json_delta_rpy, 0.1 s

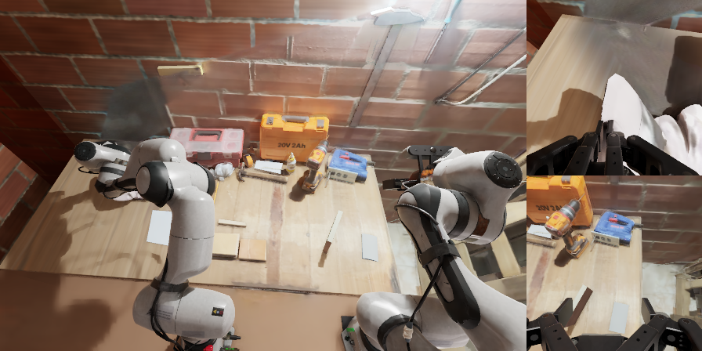R 354 -331 387, 51 3 -86, 2 -100 -2, 89. L 596 804 128, 43 32 -84, 33 -93 -18, 9. Camera -129 69 1047, 62 3 -79, 4 -100 -1

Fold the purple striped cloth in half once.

{"left": {"position": {"x": 2.2, "y": -11.6, "z": 5.8}, "rotation": {"roll": 3.8, "pitch": 0.6, "yaw": -0.1}, "grip": 0.00}}
